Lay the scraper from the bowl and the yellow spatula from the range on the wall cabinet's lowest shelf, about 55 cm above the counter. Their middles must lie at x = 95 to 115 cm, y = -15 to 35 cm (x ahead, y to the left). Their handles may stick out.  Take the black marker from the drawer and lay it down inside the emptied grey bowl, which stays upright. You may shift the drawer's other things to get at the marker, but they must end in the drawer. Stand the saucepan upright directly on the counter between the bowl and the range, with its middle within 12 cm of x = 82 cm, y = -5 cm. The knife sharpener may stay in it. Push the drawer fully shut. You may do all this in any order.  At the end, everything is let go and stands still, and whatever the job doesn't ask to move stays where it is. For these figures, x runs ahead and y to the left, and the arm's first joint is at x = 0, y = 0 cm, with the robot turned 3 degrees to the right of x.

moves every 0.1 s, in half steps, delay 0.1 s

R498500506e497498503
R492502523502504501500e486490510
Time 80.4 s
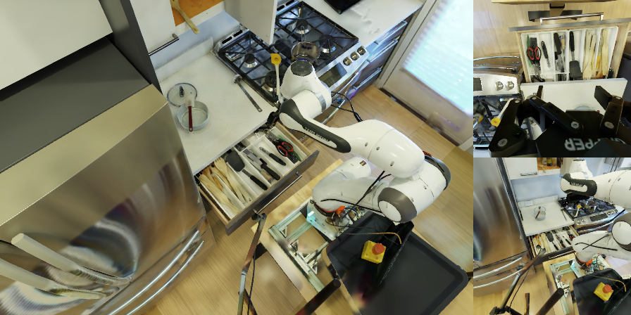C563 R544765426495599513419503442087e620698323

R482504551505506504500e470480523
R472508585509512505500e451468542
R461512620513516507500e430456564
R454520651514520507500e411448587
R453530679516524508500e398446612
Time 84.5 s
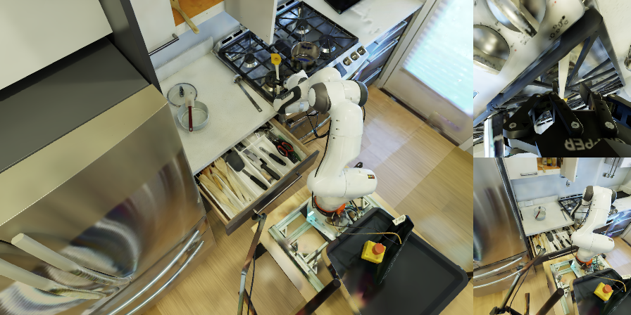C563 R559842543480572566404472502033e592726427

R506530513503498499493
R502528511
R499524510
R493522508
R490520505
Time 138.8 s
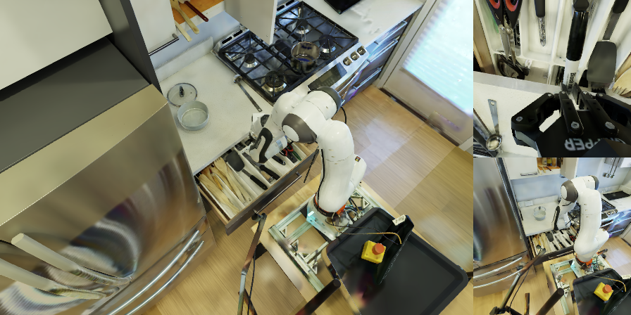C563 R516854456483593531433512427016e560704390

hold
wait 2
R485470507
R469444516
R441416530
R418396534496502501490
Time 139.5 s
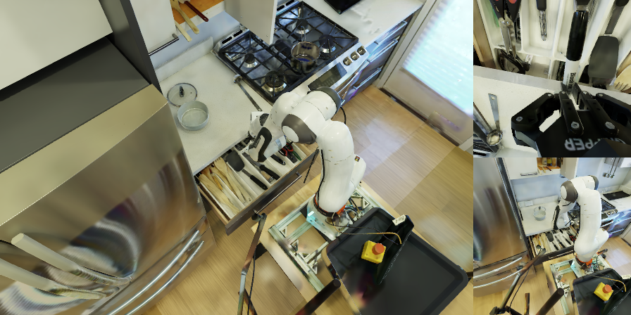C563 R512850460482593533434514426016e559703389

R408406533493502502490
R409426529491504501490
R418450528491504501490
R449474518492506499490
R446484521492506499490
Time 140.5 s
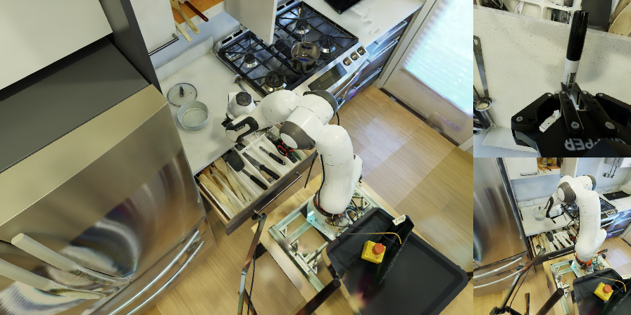C563 R484833473479593531435510425016e555704385

R418494534491506501490
R435496528491506501490
R432496529491506501490
R427496531491506501490
R417492536491504501490
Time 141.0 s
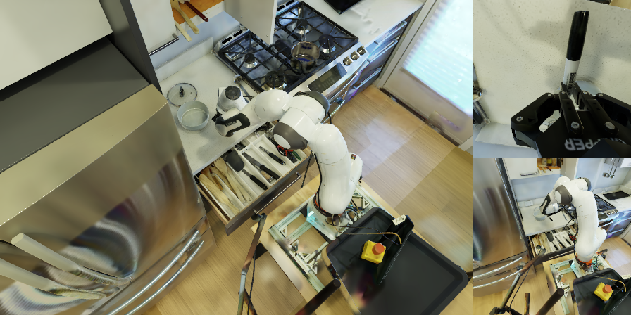C563 R472831479477593530434508425016e550709388

R433494527491504501490
R430496530491506501490
R427496533491506501490
R415492535491506501490
R430494528491504501490
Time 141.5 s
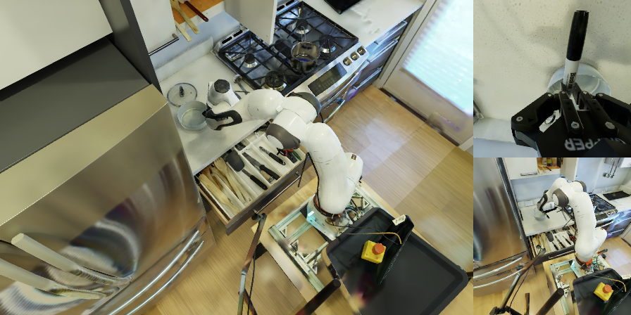C563 R459828485476593529434506425016e545716392

R428494529491504501490
R425494533491506501490
R414492537490506503490
R430496528491504501490
R425504531491504501490
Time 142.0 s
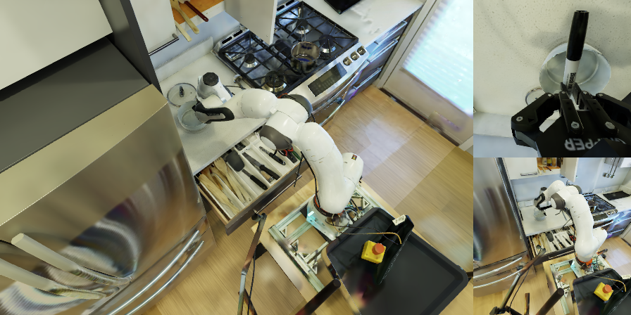C563 R446826491475593528434504425016e540725396

R420510535491504501490
R412510539490504503490
R420538535492504504490
R432564531493504502490
R447574524493506502490
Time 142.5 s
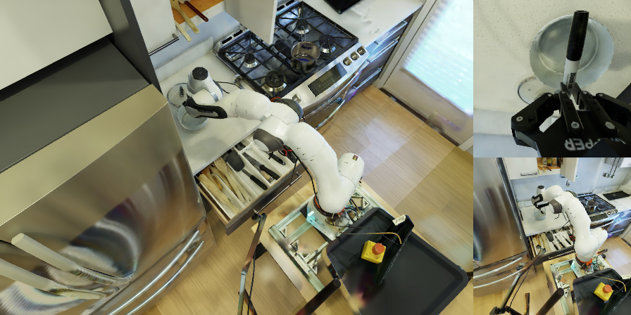C563 R434829497474593526434502425016e536739402

R460586516494506500490
R471582511496504501490
R476574506496504501490
R482550502495504502490
R485538501495504502490
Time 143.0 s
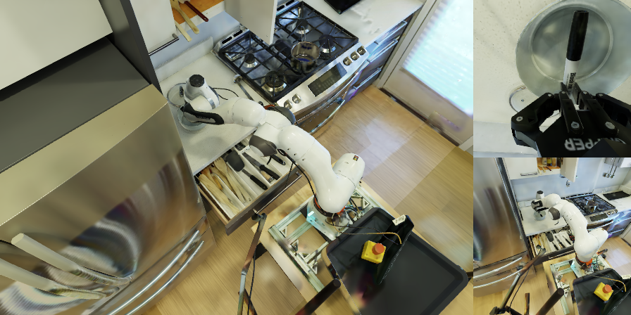C563 R430845499474593525434502425016e533755406

R487530500495504502490
R490526499496504501490
R491524497496504501490
R491522495496504501490
R494520494496504501490
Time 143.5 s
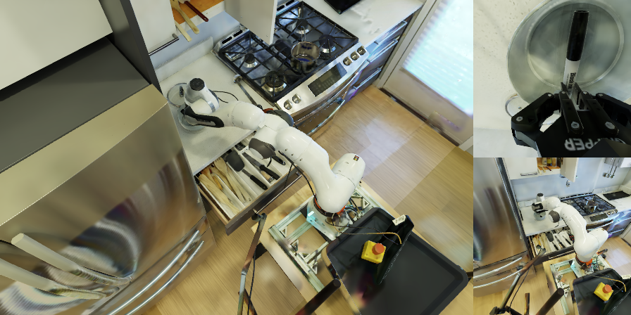C563 R429850500474593526434502425016e533762407

R494518494496504501490
R494518494496504501490
R494518494496504501490
R496514494496504501490
R496508494496504501490
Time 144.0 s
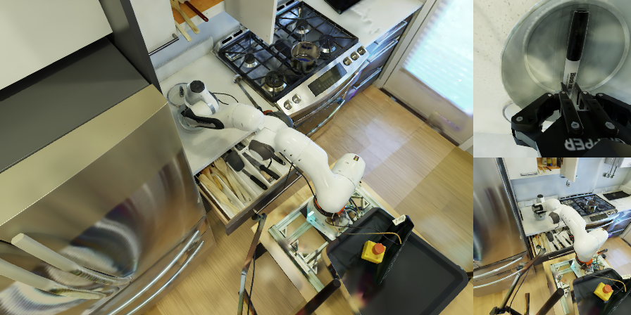C563 R429854500474593525434502425016e533765407

R496502494496504501490
R496500494496504501490
R496500494496504501490
R496500492496504501490
R496500492
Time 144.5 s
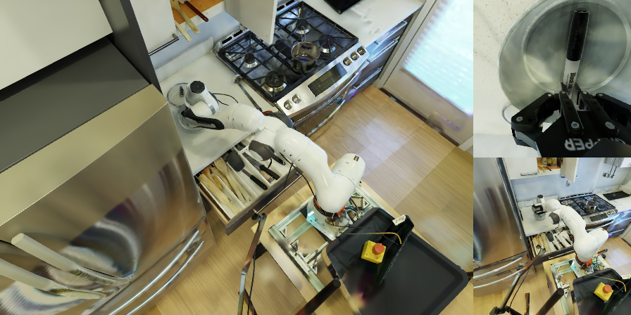C563 R429854500473593525433501426016e533766407

R498500493
R499500496
hold
R503500499498500499514
R502500501500500500514
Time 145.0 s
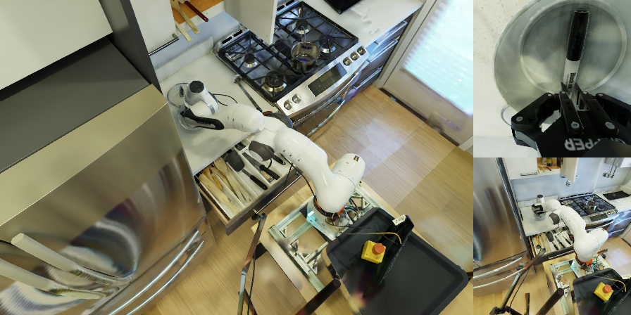C563 R428854499474594524432500426016e533767407

R500500500500500500514
R500500500500500500505
R501476496
R505452493
R515418486505500504500
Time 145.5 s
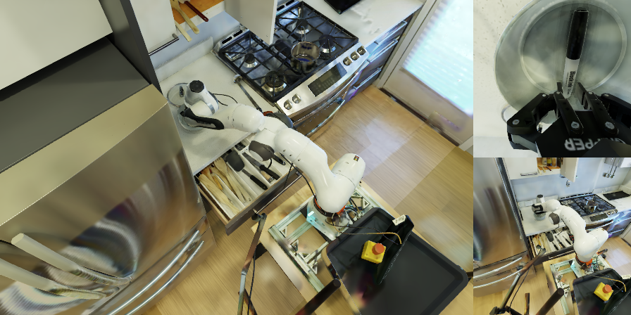C563 R428853500474593524432500426030e533764407

R526390480509502510500
R541390470515504516507
R555400458520506520507
R567426450521506518508
R580458442516506514500
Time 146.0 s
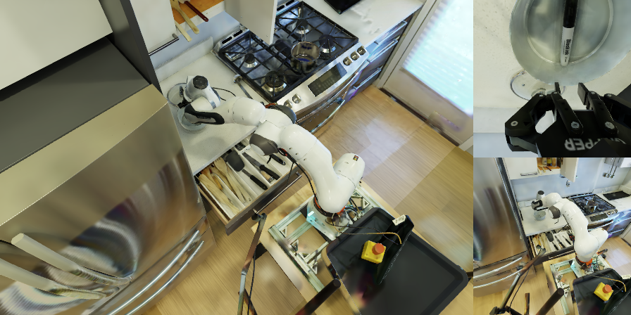C563 R426832502462585536430499428037e534747404

R578486447511504506500
R564490459506502502500
R548488468
R534484476
R524484479
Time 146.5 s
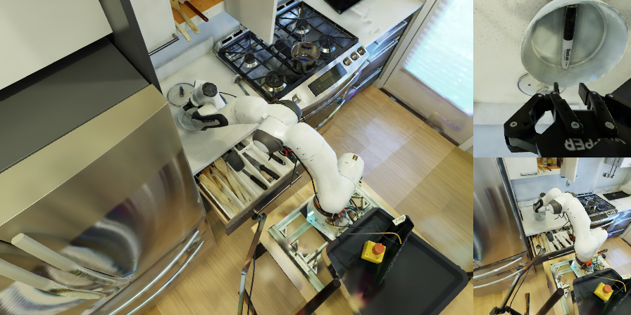C563 R434832497460583539428499430040e536735400

R519484481
R520494480
R523508483
R524522487500500494500
R519524494
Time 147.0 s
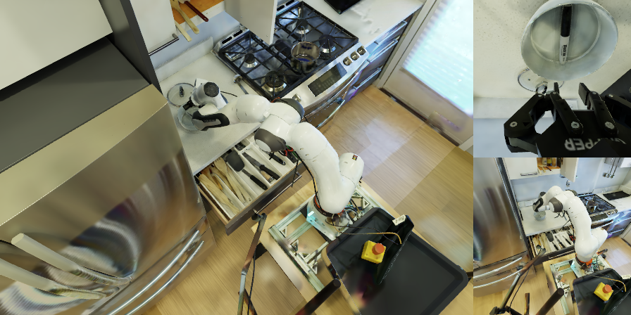C563 R435828495459582540429499430040e537731398

R511520500
R502510501
R497502503
R494498504
R492498504
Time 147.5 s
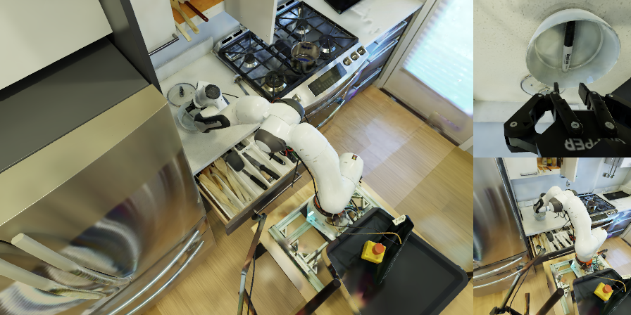C563 R437830494460582541429500430040e537731397

R492498504
R492498504
R494498504
R494500504
R496502505
R497504503
R499506504
R499506502
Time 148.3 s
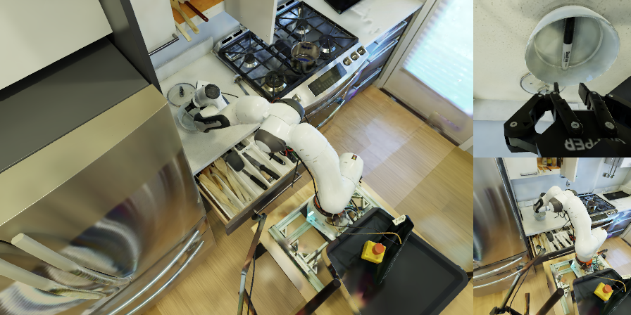C563 R436830495460582541429500430040e537731397

R499506502
R499504502
hold
hold
hold
hold
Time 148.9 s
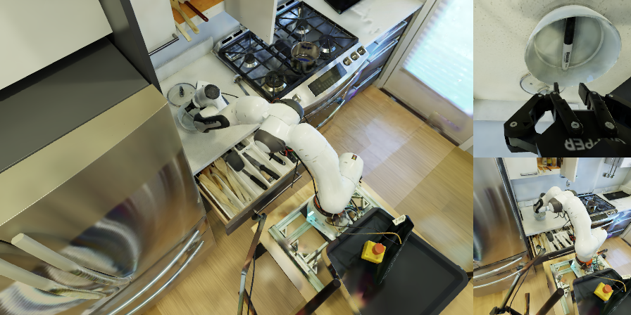C563 R436830495460582541429501430040e537731399

hold
R508500507e504498506
R532502530498502499500e515498518
R566502566496504499500e530496536
R608502602494508498500e548492555
R650500634495508496500e569488574
R687494654493508495500e591484584
R720486664492508497500e609480586
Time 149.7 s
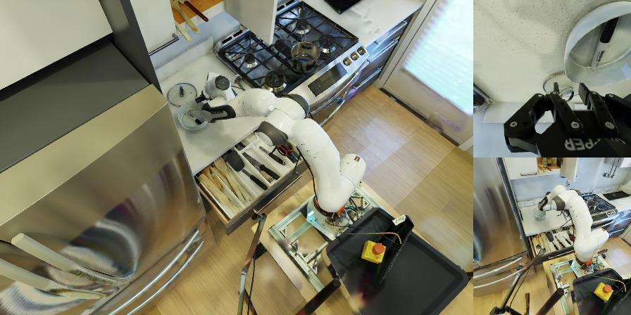C563 R457831516465583543423500436040e545731407

R744476662494506500500e627474584
R672474600e596474553
R680468590496502501500e603470543
R697462583497502503500e612468536
R743454591497504503500e634464535
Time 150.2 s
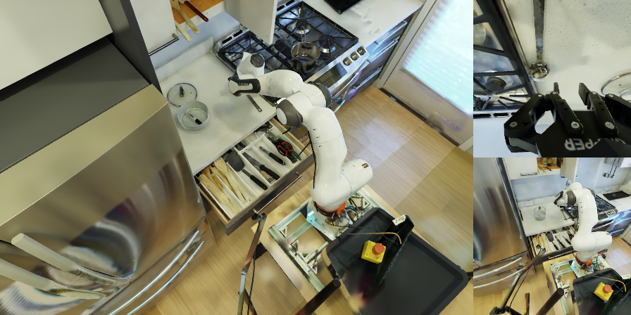C563 R500829545468584545418499443040e565730421

R688460563e605468521
R707454557499500502500e614466513
R708448547503500503500e615466505
R727444543505500504500e624464498
R741442533506502502500e627464488
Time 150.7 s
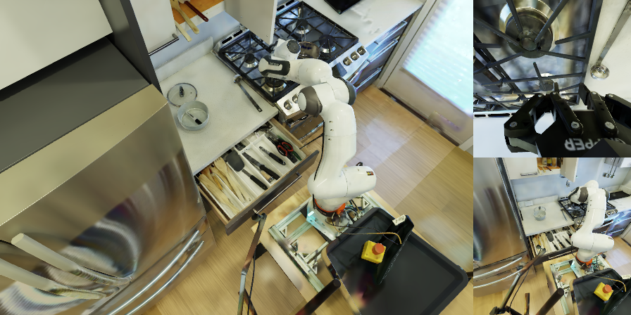C563 R546822562470582548414499449040e587727426

R725442519506500502500e617464480
R686446503506498502500e598466476
R631454491506496502500e571468474
R571464485504494499500e542472477
R519476481503492499500e518476481
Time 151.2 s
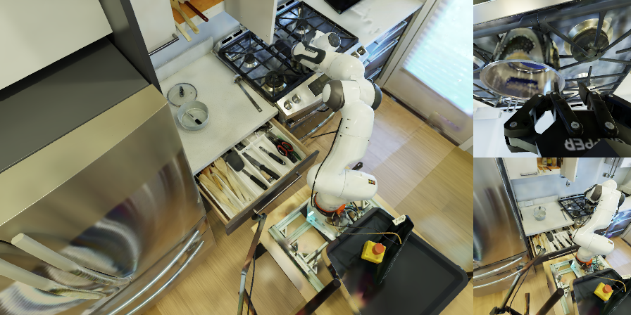C563 R587815568471580553412499453040e606725426

R488484479501492498500
R476488477499492497500
R480490478499494497500
R487490478499494497500
R491490478499494497500
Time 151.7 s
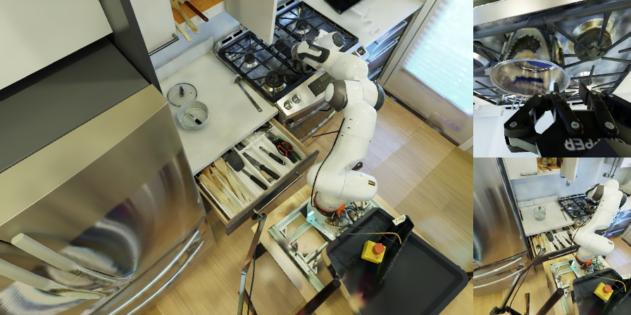C563 R586814568470579553412499452040e607724425

R493490478499494497500
R496492482
R498494487
R500498494
R503502499
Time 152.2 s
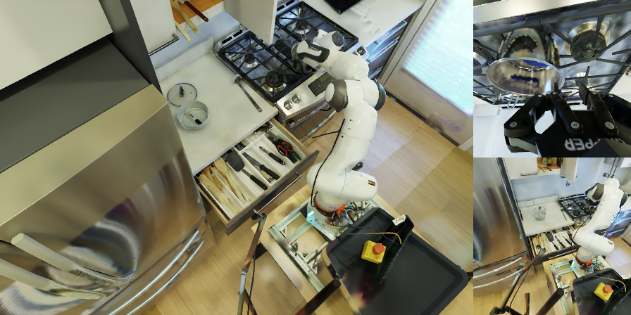C563 R585812565470580552414500449040e607722423

R504504501
R505504504
R502502505
R500500506
R498500506
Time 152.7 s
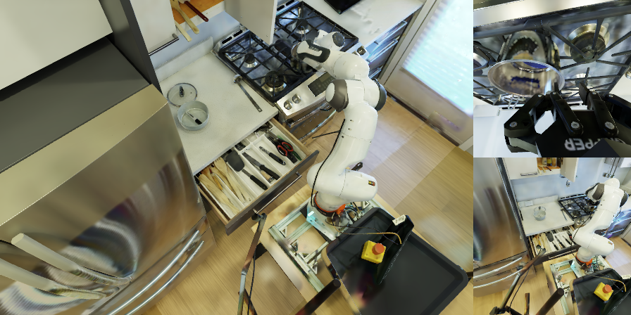C563 R586813565470580551414500450040e607722424

R496500505
R498500506
R498500506
R500500506
R500500506
R490514528498502499500
R479528552496502499500
R470548572
R468564584496502494500
R473574575498504495500
